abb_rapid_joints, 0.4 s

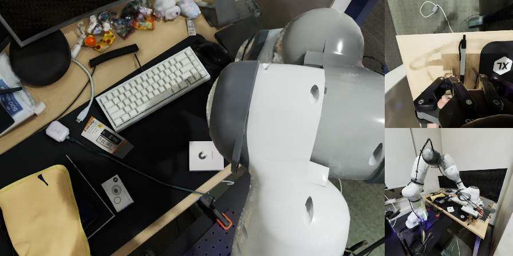R joints -47 27 -13 -127 14 154 -64, 259 -486 22, 0 0 -100, 16 99 0, 38. Camera 125 12 936, 25 -25 -93, -71 -71 0
MoveAbsJ [-47.5,26.8,-13.1,-126.7,14.0,154.1,-63.5], vmax, fine, tool0;
g_MoveTo 38.2;

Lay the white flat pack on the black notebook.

MoveAbsJ [-42.3,16.8,-15.4,-131.1,8.7,148.5,-58.4], vmax, fine, tool0;
g_MoveTo 70.2;
